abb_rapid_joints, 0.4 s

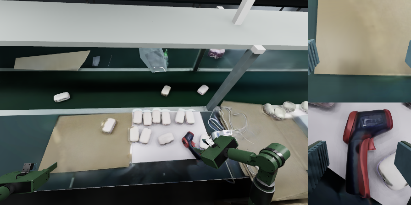R joints 140 -61 -94 -100 51 115 -12, 528 -359 108, 43 29 -85, 57 -82 0, 65. L joints -107 -83 106 -140 -2 121 -20, 472 407 73, 56 1 -83, 2 -100 0, 86. Camera 364 -77 745, 57 -7 -82, -6 -100 5
T_ROB_R: MoveAbsJ [139.9,-61.2,-94.3,-99.6,51.2,115.1,-12.3], vmax, fine, tool0;
T_ROB_R: g_MoveTo 64.7;
T_ROB_L: MoveAbsJ [-107.4,-82.7,106.1,-139.5,-1.8,121.5,-19.6], vmax, fine, tool0;
T_ROB_L: g_MoveTo 86.0;

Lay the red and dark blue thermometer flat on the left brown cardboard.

T_ROB_R: MoveAbsJ [134.4,-61.5,-96.0,-100.4,48.3,109.1,-11.2], vmax, fine, tool0;
T_ROB_R: g_MoveTo 54.2;
T_ROB_L: MoveAbsJ [-107.9,-82.9,106.3,-139.5,-1.7,121.8,-19.8], vmax, fine, tool0;
